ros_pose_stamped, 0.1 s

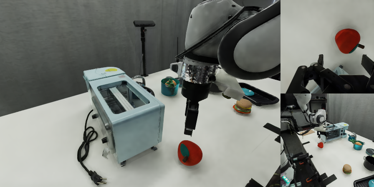R 467 223 132, -2 1 -100, -58 81 2, 83. Camera 272 546 458, 71 -49 -50, -57 -82 -2
pose: {position: {x: 0.4667, y: 0.2225, z: 0.1319}, orientation: {x: 0.306, y: -0.952, z: -0.010, w: 0.007}}
gripper: {position: 0.0831}

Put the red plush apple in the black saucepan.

pose: {position: {x: 0.4477, y: 0.2321, z: 0.1308}, orientation: {x: 0.348, y: -0.938, z: 0.001, w: -0.002}}
gripper: {position: 0.0830}
